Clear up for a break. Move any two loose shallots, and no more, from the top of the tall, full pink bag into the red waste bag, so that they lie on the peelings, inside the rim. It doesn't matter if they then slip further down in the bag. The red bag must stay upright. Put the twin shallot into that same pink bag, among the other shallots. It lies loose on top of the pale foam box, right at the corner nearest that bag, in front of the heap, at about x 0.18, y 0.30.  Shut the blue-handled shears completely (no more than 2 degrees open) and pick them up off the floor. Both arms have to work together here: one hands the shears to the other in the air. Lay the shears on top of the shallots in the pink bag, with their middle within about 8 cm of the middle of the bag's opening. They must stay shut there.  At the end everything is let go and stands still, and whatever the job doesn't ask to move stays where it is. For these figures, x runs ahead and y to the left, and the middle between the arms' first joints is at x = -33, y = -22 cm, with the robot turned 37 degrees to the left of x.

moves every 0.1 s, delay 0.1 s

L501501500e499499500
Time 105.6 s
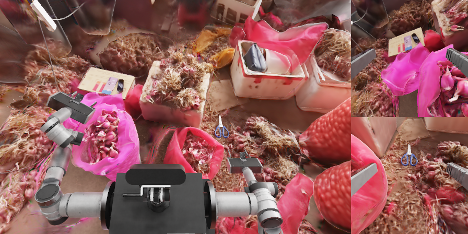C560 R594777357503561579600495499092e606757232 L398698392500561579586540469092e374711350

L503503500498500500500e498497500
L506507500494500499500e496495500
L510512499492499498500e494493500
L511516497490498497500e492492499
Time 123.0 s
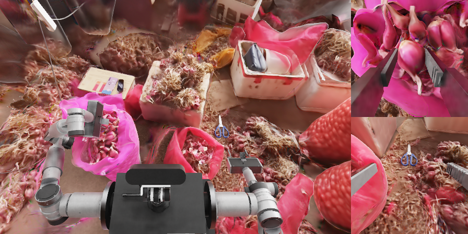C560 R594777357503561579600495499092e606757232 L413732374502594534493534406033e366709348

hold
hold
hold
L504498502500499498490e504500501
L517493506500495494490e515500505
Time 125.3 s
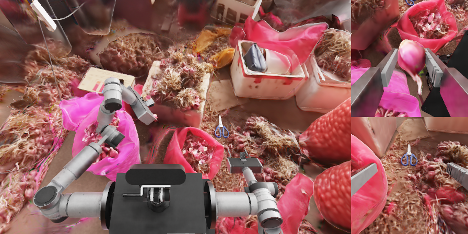C560 R594777357503561579600495499092e606757232 L479707370536592512552491415033e427698350

L523515497492495498490e504505498
L533523495488493498490e505507498
L540530494484490498490e507508497
L546537493482486498490e508510496
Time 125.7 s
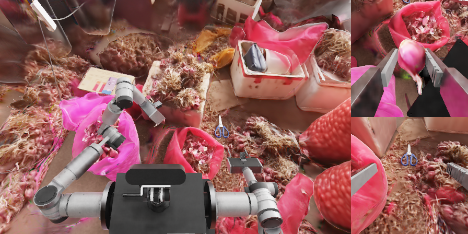C560 R594777357503561579600495499092e606757232 L492716369538592501562475425033e429701349

L550543491480483498490e509511495
L550549491479481499490e510512494
L549555492479478500490e510512493
L546559493479476501490e510512493
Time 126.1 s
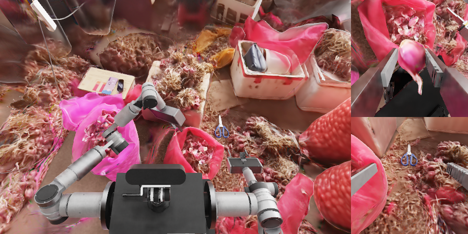C560 R594777357503561579600495499092e606757232 L514737366542589484579455459033e433706346

L540562495480475503490e511511492
L534563498481474503490e511511492
L528561501484473503490e510511492
L521559503486474504490e509510492
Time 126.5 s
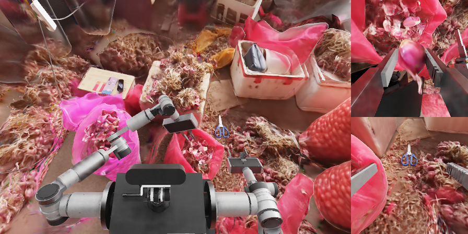C560 R594777357503561579600495499092e606757232 L529765365547586477588454508033e438710343

L515555505489477504490e510507492
L509547506491480504490e508506493
L505538506493483503490e506505494
L503527505496487502490e503505497
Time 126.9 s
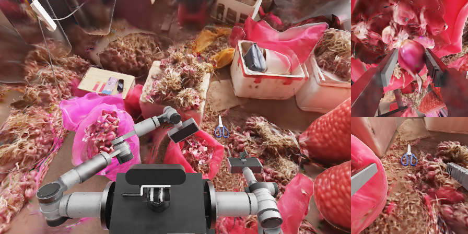C560 R594777357503561579600495499092e606757232 L533784367548585480584462539033e441713341

L501516503498493501490e501504498
L500506501e501501499
hold
hold
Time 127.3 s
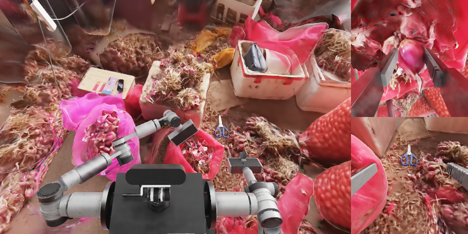C560 R594777357503561579600495499092e606757232 L534790368549585482580465548033e441714340

hold
hold
L500500500500500500524
L500499500500500500524
L500499500500500500519
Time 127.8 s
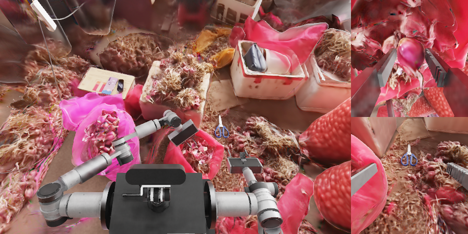C560 R594777357503561579600495499092e606757232 L534790368549585482580464548043e441714340

L500500500500500500506
hold
hold
hold
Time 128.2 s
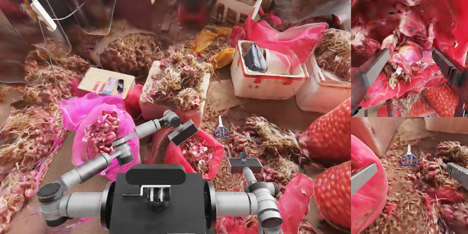C560 R594777357503561579600495499092e606757232 L534790368549585482580464548056e441714340

hold
hold
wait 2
L503477514501496499500e499490503
L508434540503489496500e497472509
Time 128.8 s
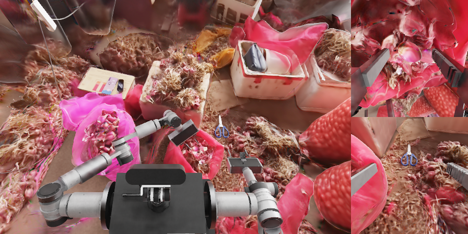C560 R594777357503561579600495499092e606757232 L534787370550585483579464550056e441712341

L508425543505489494500e496469510
L504462520503495497500e496486505
L500494504
hold
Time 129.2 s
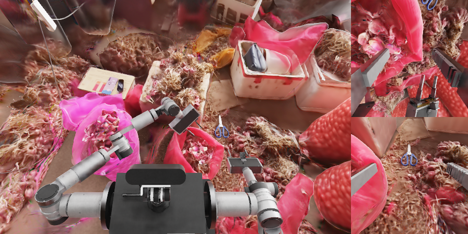C560 R594777357503561579600495499092e606757232 L537767382555583492571458556056e440705343

hold
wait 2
L497501505501500500500e499501501
L489504518503498502500e497502502
L479508534506495504500e494503503
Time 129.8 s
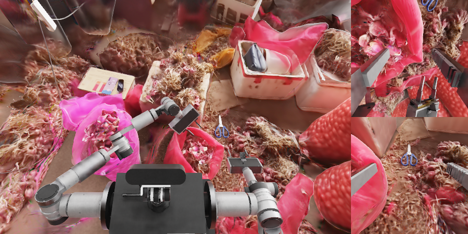C560 R594777357503561579600495499092e606757232 L535768385555583494571458556056e439705343

L468510548509492505500e488506506
L457511559511490506500e485508507
L446511567512490508500e486507506
L437511569513489510500e486506506
